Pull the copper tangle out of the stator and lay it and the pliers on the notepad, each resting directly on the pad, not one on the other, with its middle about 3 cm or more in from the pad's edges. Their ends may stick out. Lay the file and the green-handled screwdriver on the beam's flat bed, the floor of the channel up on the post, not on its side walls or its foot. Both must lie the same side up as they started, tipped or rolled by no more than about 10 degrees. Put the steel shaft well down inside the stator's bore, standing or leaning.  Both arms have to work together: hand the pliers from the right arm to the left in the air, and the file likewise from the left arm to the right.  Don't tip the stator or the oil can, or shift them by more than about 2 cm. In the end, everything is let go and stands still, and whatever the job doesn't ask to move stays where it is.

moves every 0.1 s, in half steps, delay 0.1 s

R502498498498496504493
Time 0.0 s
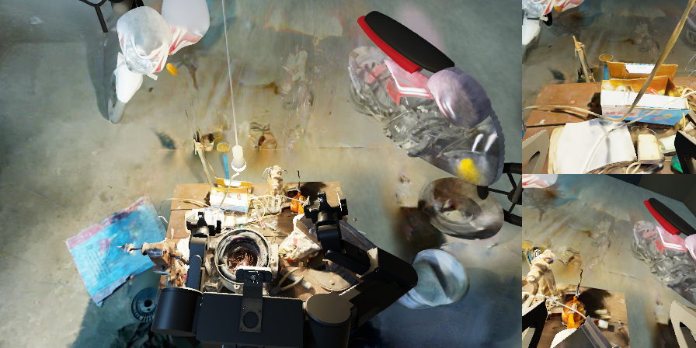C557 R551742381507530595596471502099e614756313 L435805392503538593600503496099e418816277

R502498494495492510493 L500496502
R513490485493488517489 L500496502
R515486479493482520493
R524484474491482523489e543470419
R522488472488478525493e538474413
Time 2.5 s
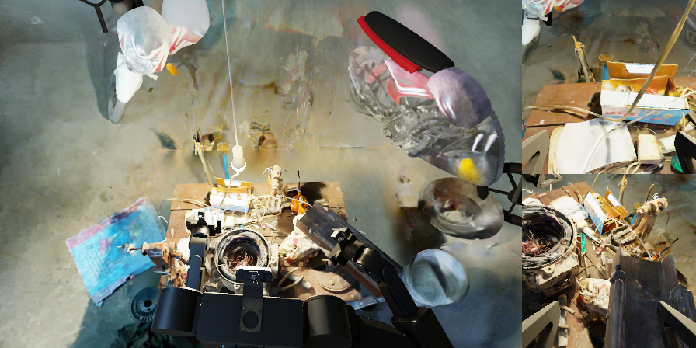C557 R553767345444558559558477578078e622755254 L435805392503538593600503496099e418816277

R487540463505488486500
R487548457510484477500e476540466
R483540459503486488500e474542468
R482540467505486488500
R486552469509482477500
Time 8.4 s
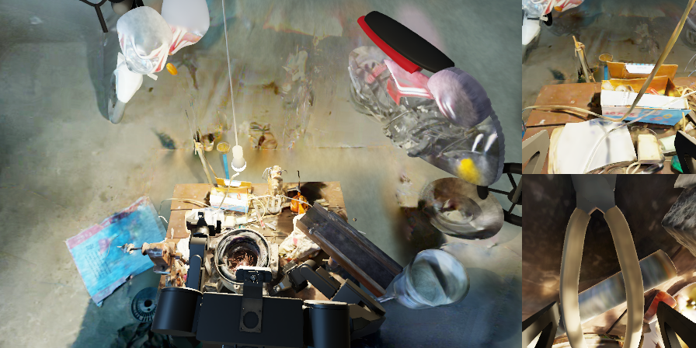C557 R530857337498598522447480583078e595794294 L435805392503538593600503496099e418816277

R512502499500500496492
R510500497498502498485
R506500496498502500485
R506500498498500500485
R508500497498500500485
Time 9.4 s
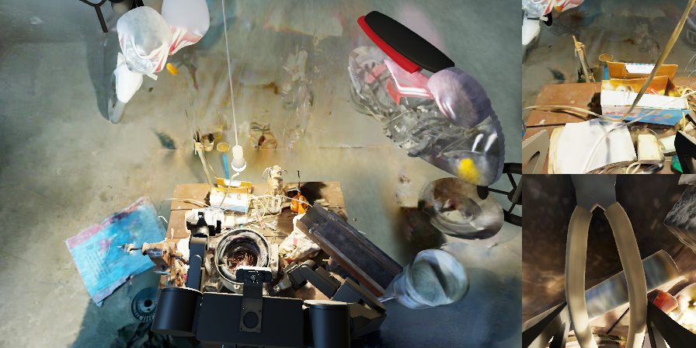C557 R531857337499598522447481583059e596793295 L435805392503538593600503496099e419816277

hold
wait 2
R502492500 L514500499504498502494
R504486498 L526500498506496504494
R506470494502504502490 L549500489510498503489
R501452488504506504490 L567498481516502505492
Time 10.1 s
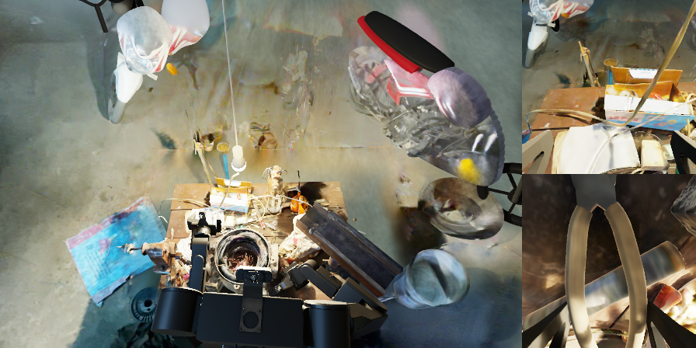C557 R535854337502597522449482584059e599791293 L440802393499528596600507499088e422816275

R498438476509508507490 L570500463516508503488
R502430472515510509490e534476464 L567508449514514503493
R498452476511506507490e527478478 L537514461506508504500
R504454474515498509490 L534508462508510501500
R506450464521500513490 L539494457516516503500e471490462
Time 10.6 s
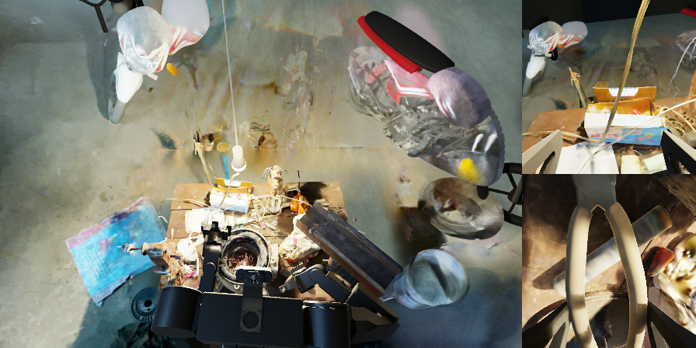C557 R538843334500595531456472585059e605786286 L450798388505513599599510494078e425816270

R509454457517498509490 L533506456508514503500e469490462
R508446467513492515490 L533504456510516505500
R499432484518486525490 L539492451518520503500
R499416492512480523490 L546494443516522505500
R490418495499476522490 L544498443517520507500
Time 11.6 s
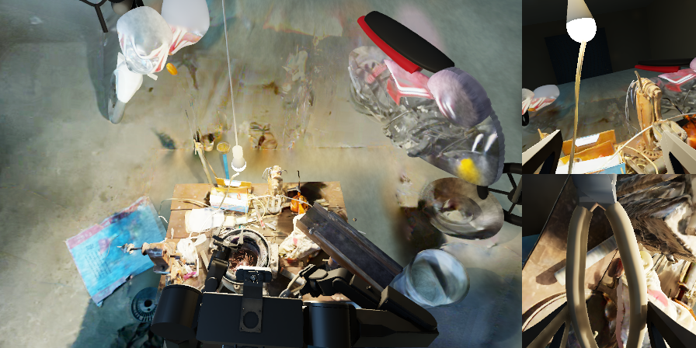C557 R539816329465588533450453573059e622761281 L468788372532482593594519471078e417813261

R475430516496478524490e514456523 L535494454516516505500
R485438519501482518490e513458521 L531502458510514505500
R491438523501484516490 L531506458508514505500
R477436510493478522490 L537496453514518505500
R484442523501484518490 L531502460508514503500
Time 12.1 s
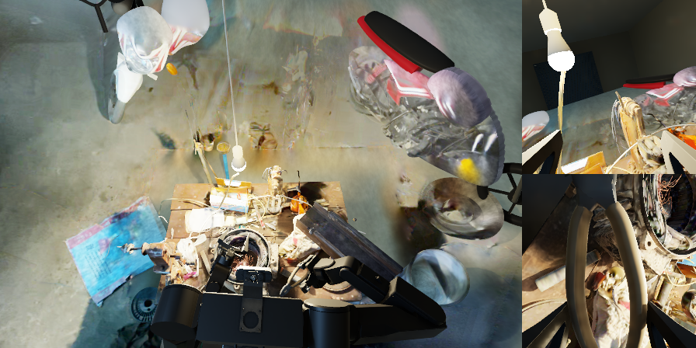C557 R534802329444581517446449567059e624753286 L476782364544467584589528464078e414812260

R486442533501486516490 L531502460510514503500
R480438523491480521490 L539494451516518505500
R480446531497486516490 L532504462508516505500
R470452538495486516490 L532500462510516503500
R458446529481478521490 L539490453518518505500
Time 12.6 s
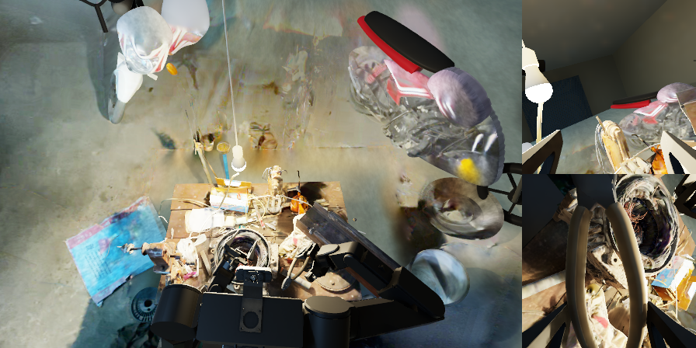C557 R531791333434575503443447563059e623751293 L484778356554457572584536458078e412812260

R464458532493486517490 L532498466510514503500
R466462536491486515490e480494565 L530494468512514503500
R462460525479478515490e475486578 L537484459520518505500
R453446543479476519490 L547482455522522505500
R451450541481478519490 L541482461520520505500
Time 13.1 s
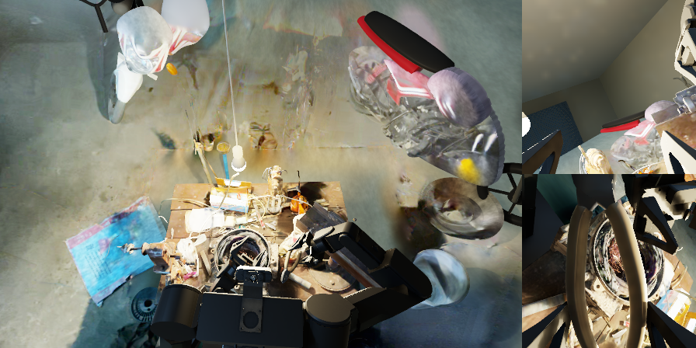C557 R521777340424561478441447561059e618750309 L494775344566449555575545452078e411812262

R466470530487484513490e474478564 L530482474516514503500
R472474526491488511490e483464551 L523478484516512503500
R483478519490490505490 L521478489516510503500
R479480517490490507490 L517480491516508501500
R475482516492490507490 L514482493512506501500
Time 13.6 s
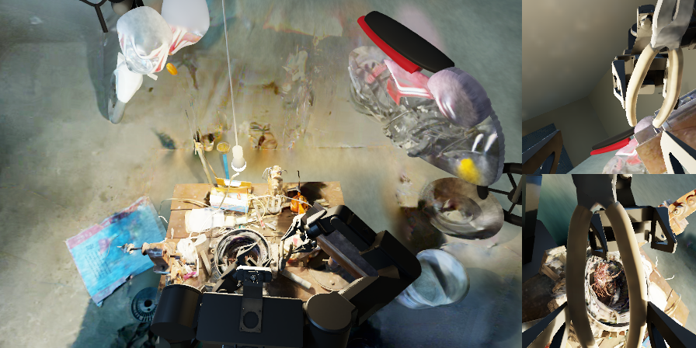C557 R516772345422552465438449560059e613747320 L499772339571445544570551450078e410812264

R479484511494492506490e488466531 L514486495510506501500
R487486509498494504490e495458522 L510486499510504501500
R497492508498494498490 L510488499510504501500
R492490507494496502490 L510488497510504501500
R487488511496496504490 L512488497510506501500
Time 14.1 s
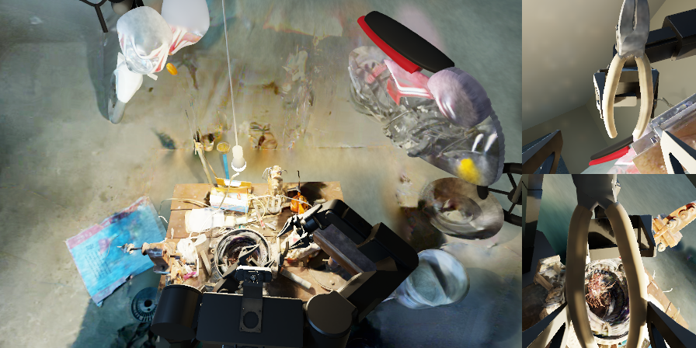C557 R515770346422549461438449560059e611743325 L501771338572444540569553450078e411812266

R485486509496492504490e488474523 L512488499508506501500
R486490505500494502490e491474521 L508490501506502502500
R492496505 L504492504506500502500
R494496500 L504492504
R494496500 L504492504
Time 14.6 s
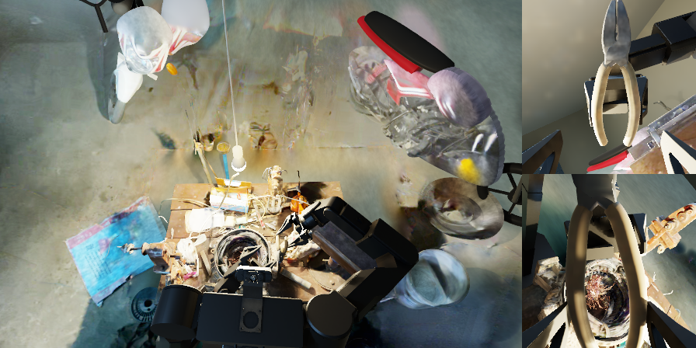C557 R514769347423548458437449559059e610740327 L502771337573443538568554450078e411813267

R494496500 L504492504
R494496498 L504492504
R494496500 L502494504
R494498500 L500496502
R496498500
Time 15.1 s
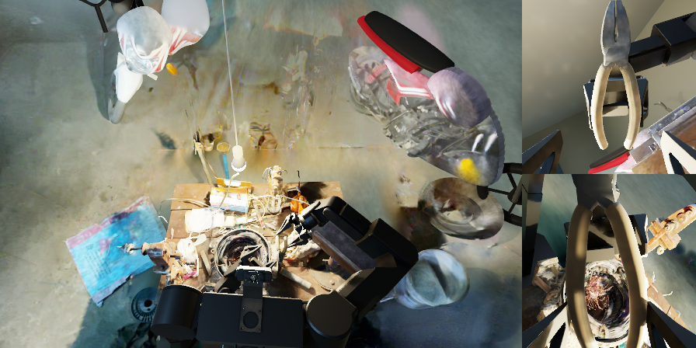C557 R513768347423547458437449558059e610740327 L502770337573443537568555451078e411813268

hold
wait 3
L506496502
L514492505
L525480510
L535472512500502500500
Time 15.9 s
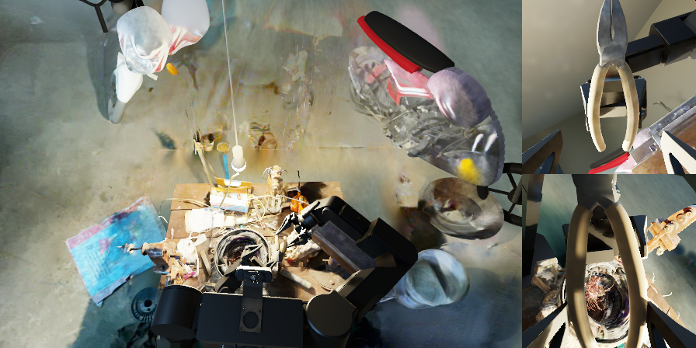C557 R513768347423547458437449558059e610740327 L504769338575444536566556451078e413814271

L539464513
L537462512
L531470510
L525474508
L517484507
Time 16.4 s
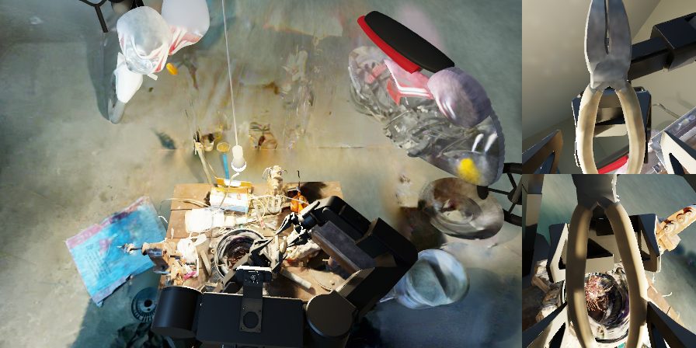C557 R513768347423548458437449558059e610740327 L513762341575444535566556450078e420816277

L512488505
L508496503498500500492
L506498502498500500492
L502496502500500498485
L502496502500500498485
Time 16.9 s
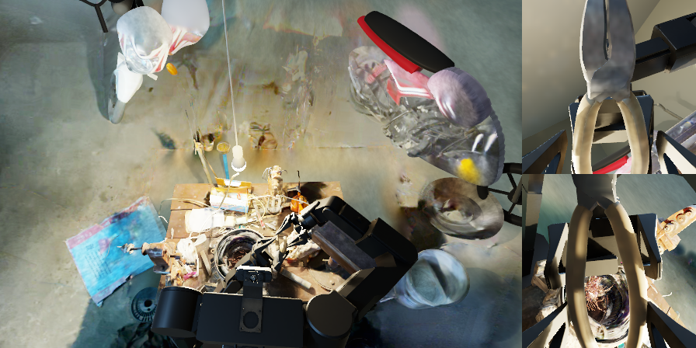C557 R513768347423548458437449558059e610740327 L514762342575444535566557450061e422816279

L502498502500500498485
L502498502498500498485
L502498502498500498485
L502496500500500498492
L502498500500500498492
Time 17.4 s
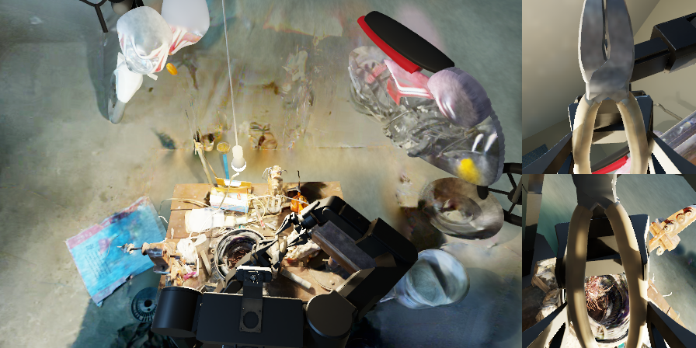C557 R513768347423548458437449558059e610740327 L514762342575444535566557450054e422816279

L500498500500500498492
hold
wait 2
R500500500498500500525
R500500500500500500525
R500502498500500500518
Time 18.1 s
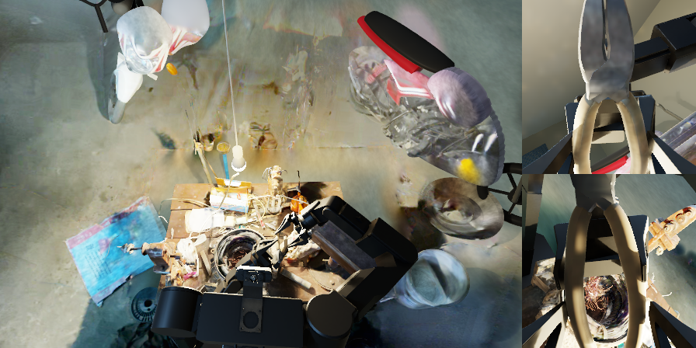C557 R513768348423547458437449558080e610740327 L515762342575444536566556450054e422816279

hold
hold
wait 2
R515494507
R527486514
R542478529
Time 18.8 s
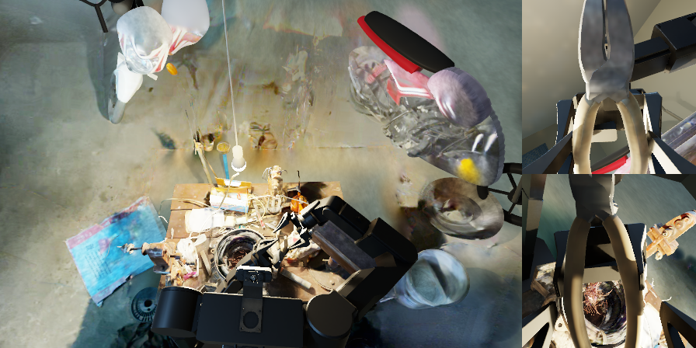C557 R514766347423545455437448557082e610738327 L515762342575444536566556450054e423816279

R555470536
R551474537e519448483 L490504505496494502490
R542480531e513450487 L483508509494490506490
R527494518 L465516514491480511490
R511500511 L449526523487472515490
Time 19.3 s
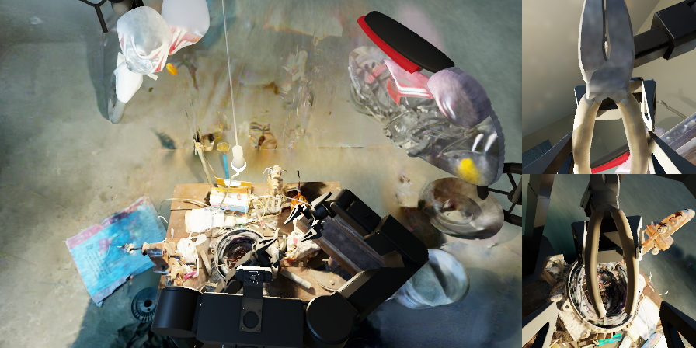C557 R523760353423546457437448558082e613731324 L512761344574447541567558454054e421816277

R504504504 L439534524483468517490
R504502504 L439542520479468519490
R504502504 L435540522479466517490
R504502504e502484498 L433538521481466517490
R504502504e502482498 L435540520481466517490
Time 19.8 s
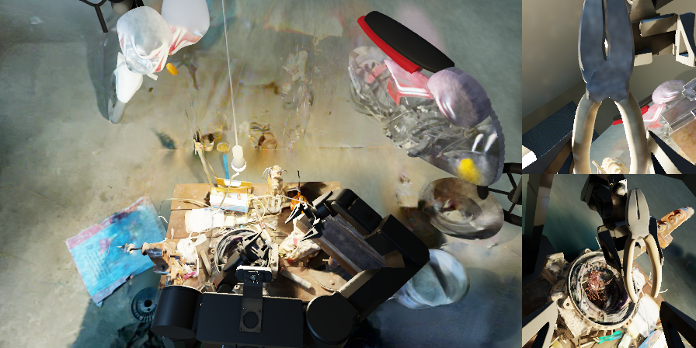C557 R523761353423547457437448558082e613730324 L497766353564464568570563467054e417815271

R506498504 L435542520481466519490
L435540520481468517490
L435540518481468517490
L435542518481466519490
L437542518479466519490
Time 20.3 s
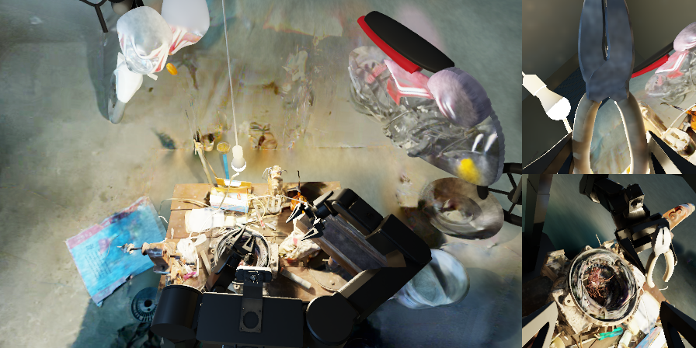C557 R524761354423547458437449558082e613729324 L480774362543485589567572480054e415814265

L437540518479466517490
L435538518481466517490
L437536520481466515490
L437536520483466515490
L437532524485466515490e506502506
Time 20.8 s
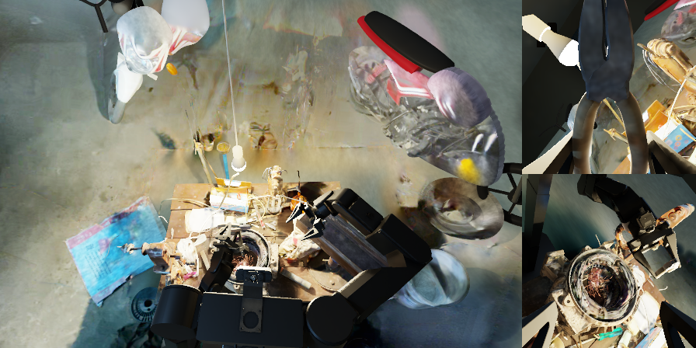C557 R524761354423547458437449558082e613728324 L465781368518502598560579487054e417814264

L438532526483466517490e507504516
L440532534483468519490
Re500488500 L439520544485466517490
Re500488500 L446508560485470513490
L452508565483474509490
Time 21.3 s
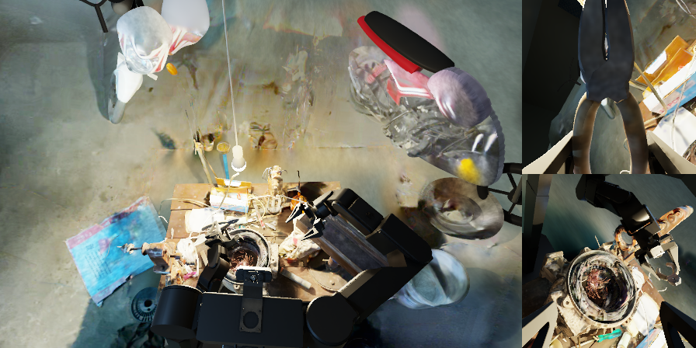C557 R524760354423547457437449558082e613727324 L451789375488520597550586488054e420815269

L466500554490480505490
L472500556488484501490
L470510562478482501490
L467500570482480501490
L469494572484482501490e514492595
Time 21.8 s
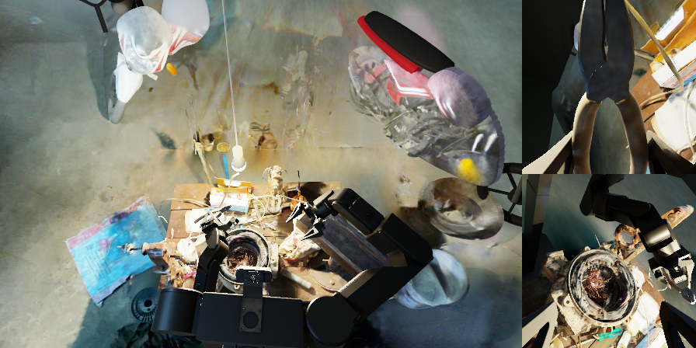C557 R524760354423547457437449558082e613727324 L442790388471534590548586483054e425816286

L469506570480482501490e508486594
L467504570482484503490
L467504570480482501490
L465508571476480502490
L475504570480484501490
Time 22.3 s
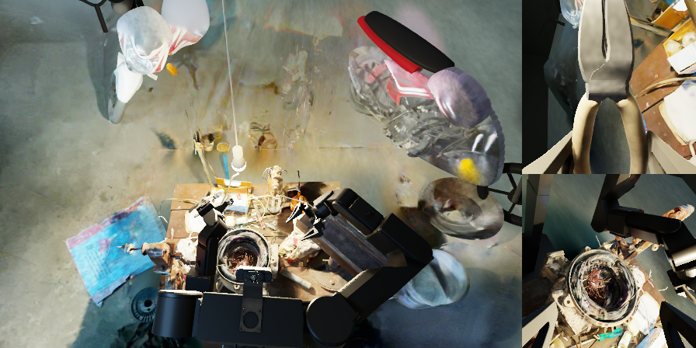C557 R524761354423547457437449558082e613727324 L433793402456548576549584475054e429813306

L475504570480484501490
L469510568476482502490
L470506568478484499490
L470512566478480497490
L468524564476476496490
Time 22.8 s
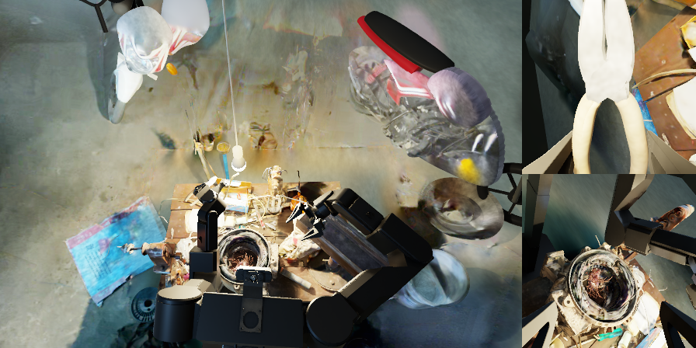C557 R524761354423547457437449558082e613727324 L425794416446559560553579469054e433806323

L473544544477476486490e542468551
L479556519481476479490e546482529
L488570497484474469490
L489572491486476469490
L487566487490474469490
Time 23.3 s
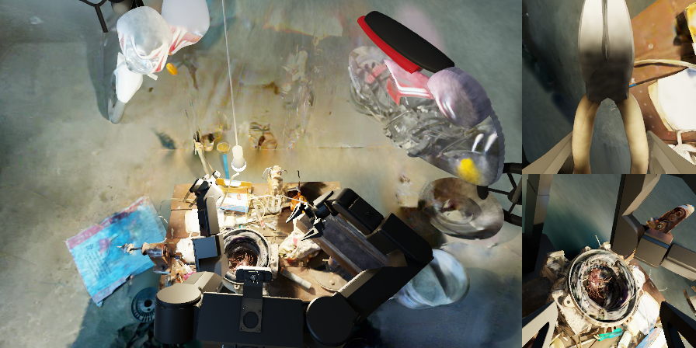C557 R524761354423547457437449558082e613727324 L419808419447576537573563473054e440803330

L489566489490476469490
L493568488490476467490
L493566488490476469490
L493564490490476469490
L495566490490476467490e517488515
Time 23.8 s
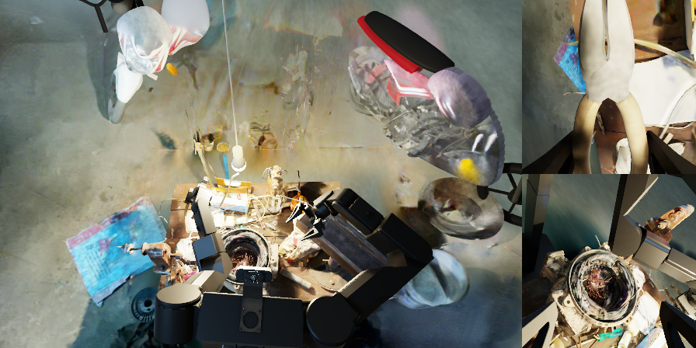C557 R524761354423547457437449558082e613727324 L414826414462590520591540489054e444803329

L495562492490478469490e513488517
L502554494492480470490
L504538500495488478490
L500528502495490482490
L498522504497490484490
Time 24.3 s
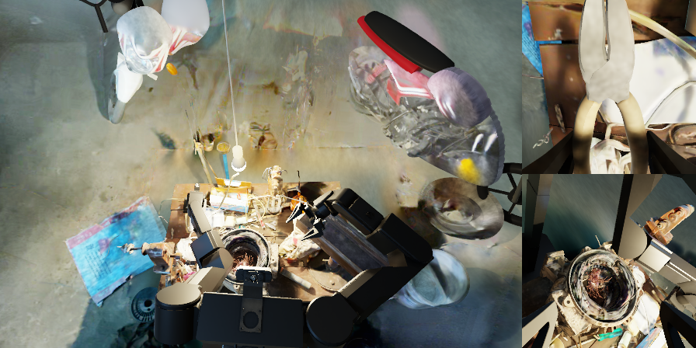C557 R524761354423547457437449558082e613727324 L414840409481598508598519504054e445802330

L492518505497490488490
L492514505499492490490
L497508508499496490490
L499502510499498492490
L497500510500496494490e503488518
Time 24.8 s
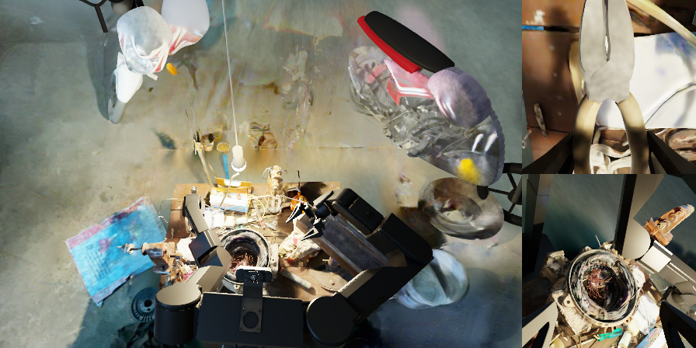C557 R524761354423547457437449558082e613727324 L413845408487599505599513509054e444802330

L495500508499496492490e505488518
L501504508499496492490
L505504510499498492490
L507500508
L503494510
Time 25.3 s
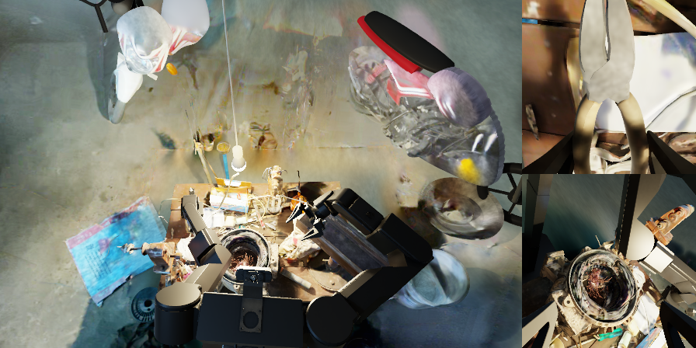C557 R524761354423547457437449558082e613727324 L412848407491600504599508512054e445801332

L499490512
L499488512
L499490512
L499488512
L499492510
L500496506
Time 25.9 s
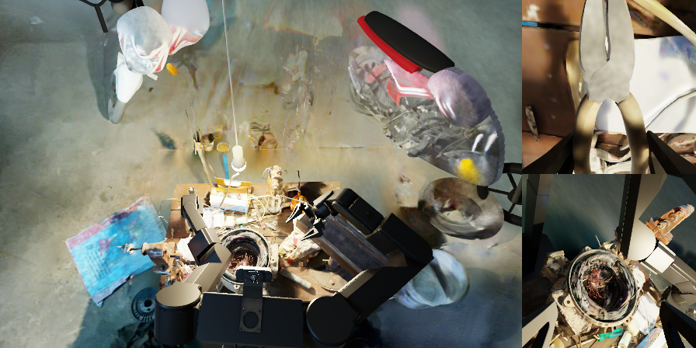C557 R524761354423547457437449558082e613727324 L411846409491599505599508513054e444801332

hold
hold
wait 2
L502510500496496498490
L504520500494494496490
L508536497487494493490
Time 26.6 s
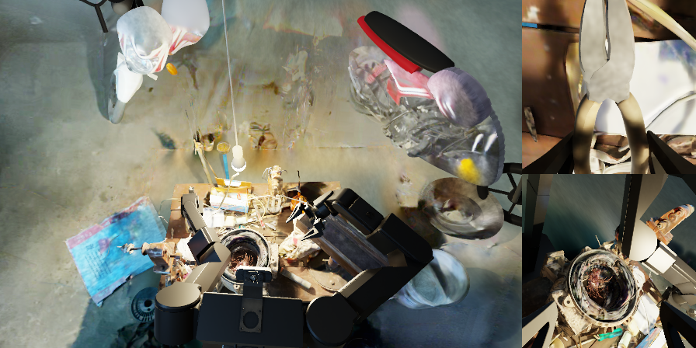C557 R524761354423547457437449558082e613727324 L412848409493600503599506515054e443800334

L508544495485492491490
L506534498489496493490
L506528498492498497490
L504524498494498498490
L504524498494500498490
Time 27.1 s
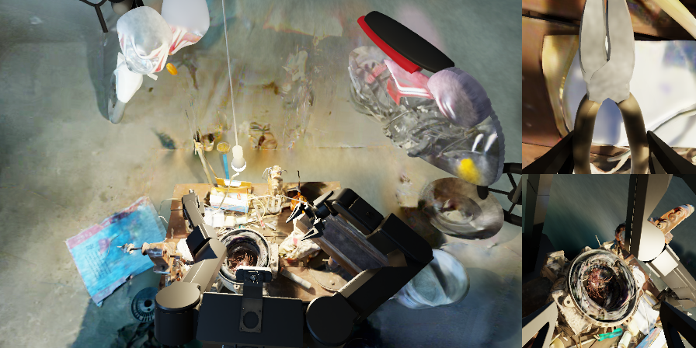C557 R524761354423547457437449558082e613727324 L414855409500600495598501520054e440798336

L500520496
L498518496
L498516498e502496506
L498514498e504496506
L504510500
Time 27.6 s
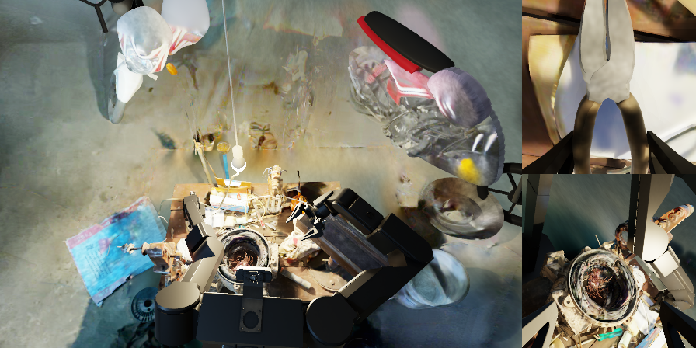C557 R524761354423547457437449558082e613727324 L414859409500600494598501521054e439797337

L504510498
L500508498498500500519
L496506496498500502519
L496502498500500502515
L500506494
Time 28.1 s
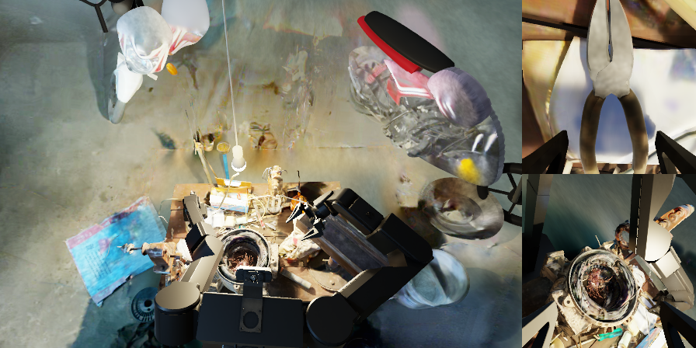C557 R524761354423547457437449558082e613727324 L414860410500600495598501521071e438797338

L501508492
L501510490
L501508490
L501508490
L499508490
L499510490
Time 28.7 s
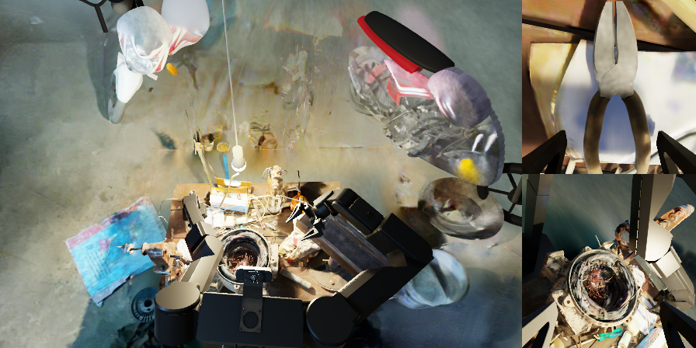C557 R524761354423547457437449558082e613727324 L413859410499600495598502521071e439797338

L499510490
L501510492
L502506494
L502504498
hold
L500494498
L502488498
L498466502502500502500
L502448504506500504500
L503432508515496507493
L499426508521492511493
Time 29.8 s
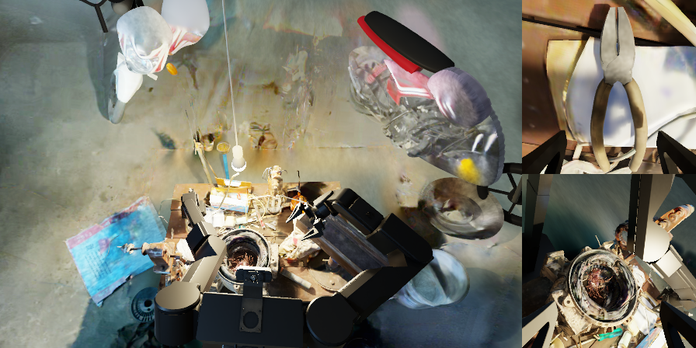C557 R524761354423547457437449558082e613727324 L413848412497600501598503522067e444796338

L492444505517484511487
L492466497511476509492
L494494496504468504488
L496506502502464500492
L501510512502464496495
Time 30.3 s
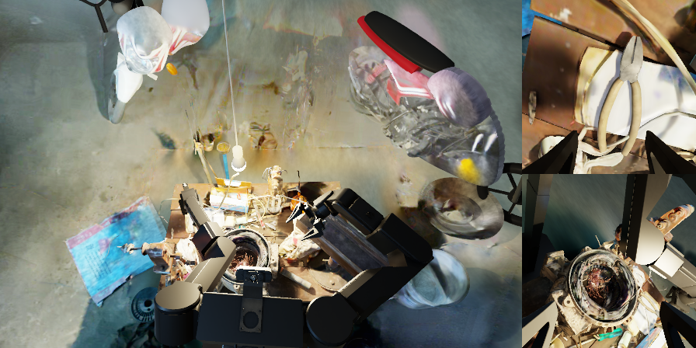C557 R524761354423547457437449558082e613727324 L410842411489599506589507545048e450796338

L505508518502464496500
L504490532504464496500
L503480542506466496500
L503482538506466498500
L494486532506464498500
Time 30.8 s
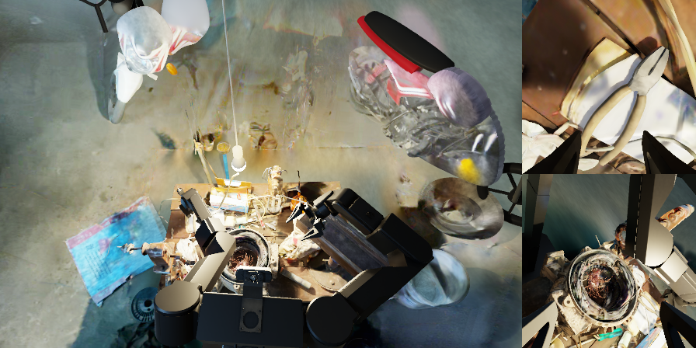C557 R524761354423547457437449558082e613727324 L410846413489599502568506573048e450792342

L494488532506464496500
L496486534506464496500
L501484538506464494500
L503486538506464494500
L506486530506464494500
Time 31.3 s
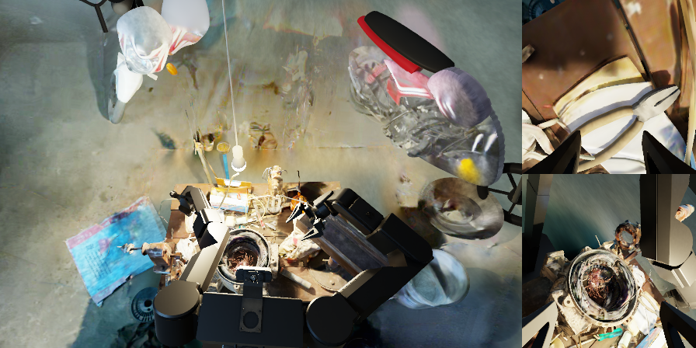C557 R524761354423547457437449558082e613727324 L406848415487599499537506593048e445785349

L510486523504464494500
L515486511502466494500
L518482507502466494500
L518480499502462496500
L518480497500462496500
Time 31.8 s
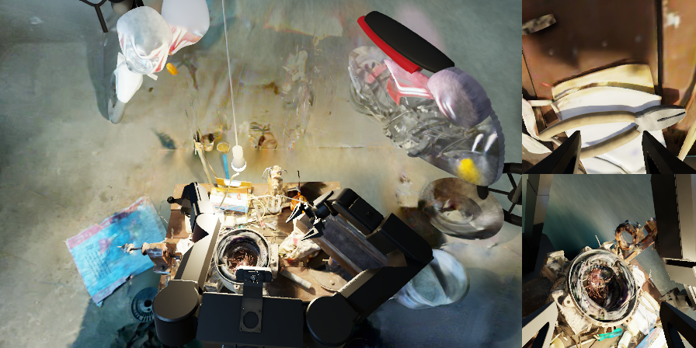C557 R524761354423547457437449558082e613727324 L408849411489599491500509600048e441779354

L514478497500460498500
L514478497502462496500
L512478497502460496500
L507478491500458498500
L512476495502458496500
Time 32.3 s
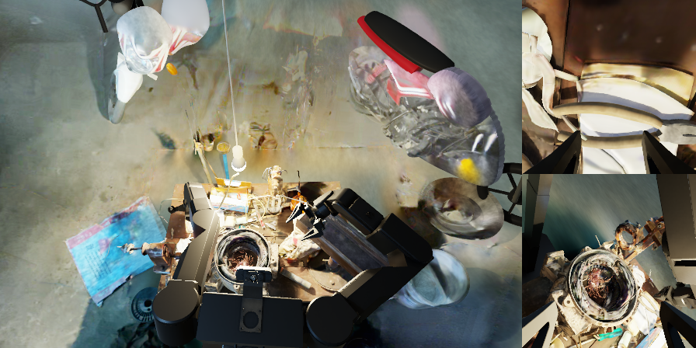C557 R524761354423547457437449558082e613727324 L411850405492598484470513595048e443775356

L510476495502458498500
L511478491502458498500
L519480491502458496500
L521480491500458498500
L515480491500458498500
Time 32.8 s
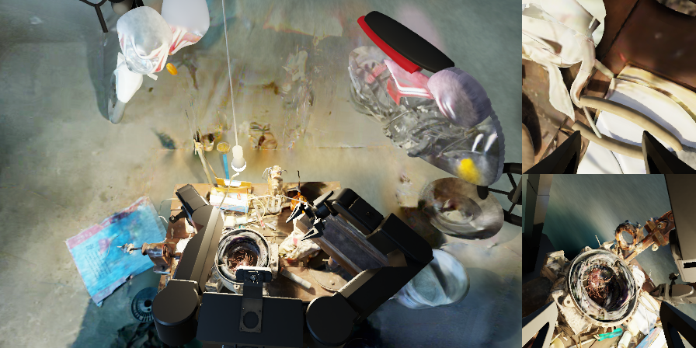C557 R524761354423547457437449558082e613727324 L412849398497597477439516577048e448770359

L517480491502456498500
L517480489500456498500
L521480487498458498500
L519482489498460498500
L519482485492460501500
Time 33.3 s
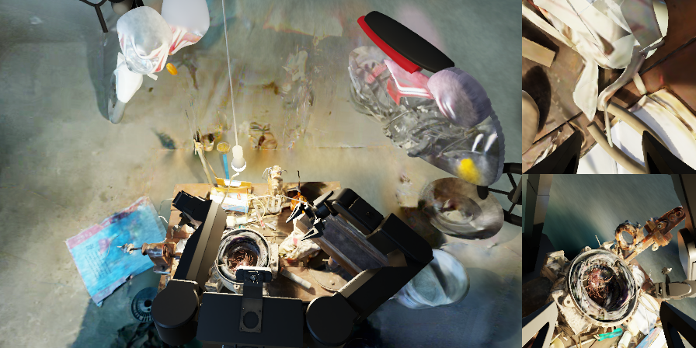C557 R524761354423547457437449558082e613727324 L415849391504596473415518550048e453764361

L521482481490462503500e524480504
L523480482488464503500e528488500
L512484471481470511500
L514490471484466507500
L520488473484464505500
